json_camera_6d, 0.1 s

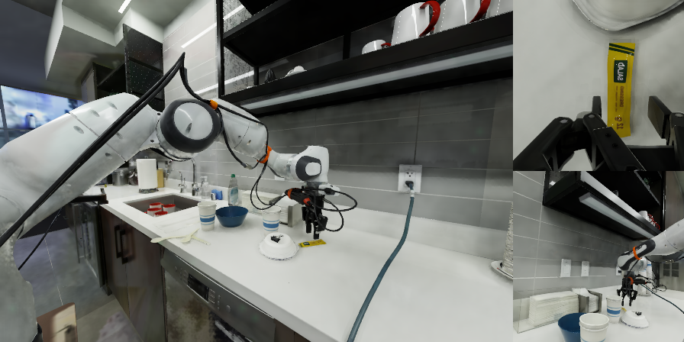R 225 251 670, -1 99 10, -26 -10 96, 48. Camera 359, 0 -100 -9
{"arm": {"position": [0.225, 0.251, 0.670], "rotation": [-0.965, 0.014, -0.263, -0.263, -0.102, 0.959], "gripper": 0.048}}

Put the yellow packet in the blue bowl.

{"arm": {"position": [0.224, 0.262, 0.671], "rotation": [-0.964, 0.018, -0.265, -0.266, -0.103, 0.959], "gripper": 0.048}}
